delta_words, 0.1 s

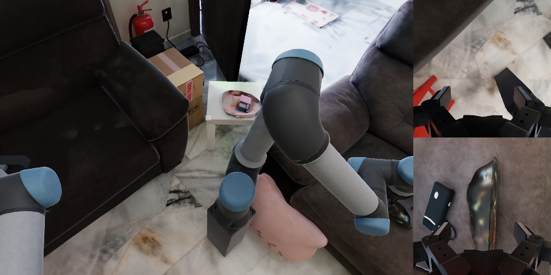R 663 846 330, 38 92 10, -69 35 -63, 85. L -487 673 229, 1 100 0, 100 -1 1, 85. Camera 1434, 0 82 57, 100 0 0

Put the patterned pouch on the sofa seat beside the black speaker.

done
